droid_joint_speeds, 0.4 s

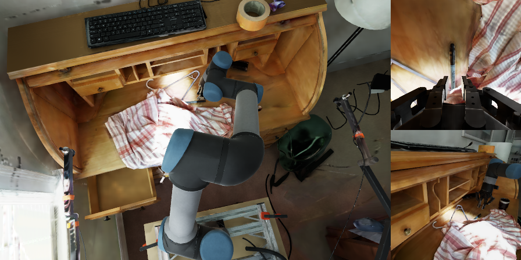R joints -208 -56 89 -117 -74 71, 664 -128 269, 6 29 -95, -98 18 -1, 21. Camera 153 36 1260, 32 -9 -94, -26 -96 0

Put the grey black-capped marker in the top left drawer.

[-0.01, 0.02, -0.02, 0.00, 0.01, 0.02, 0.75]
